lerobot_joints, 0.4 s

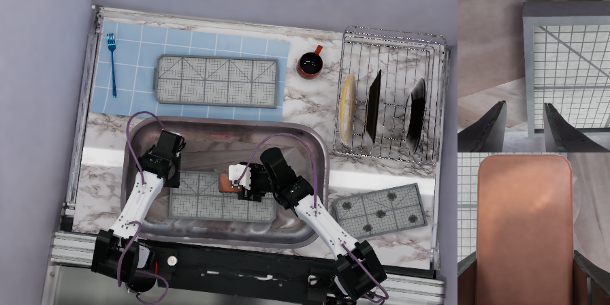R joints 41 100 66 -17 -40 -39, 255 41 103, -6 81 -59, 100 7 -1, 53. L joints -13 89 60 -56 0 -15, 237 251 70, 8 0 -100, 7 -100 0, 26. Camera 148 55 1505, 14 2 -99, 13 -99 0
{"right_j1.pos": 40.9, "right_j2.pos": 99.7, "right_j3.pos": 65.5, "right_j4.pos": -16.5, "right_j5.pos": -39.7, "right_j6.pos": -39.0, "right_grip.pos": 62, "left_j1.pos": -12.6, "left_j2.pos": 88.5, "left_j3.pos": 59.6, "left_j4.pos": -55.9, "left_j5.pos": -0.2, "left_j6.pos": -15.3, "left_grip.pos": 30}

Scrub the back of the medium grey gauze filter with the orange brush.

{"right_j1.pos": 28.2, "right_j2.pos": 114.9, "right_j3.pos": 88.1, "right_j4.pos": -34.7, "right_j5.pos": -47.3, "right_j6.pos": -52.8, "right_grip.pos": 13, "left_j1.pos": -21.1, "left_j2.pos": 76.7, "left_j3.pos": 53.7, "left_j4.pos": -53.3, "left_j5.pos": 6.2, "left_j6.pos": -4.4, "left_grip.pos": 32}
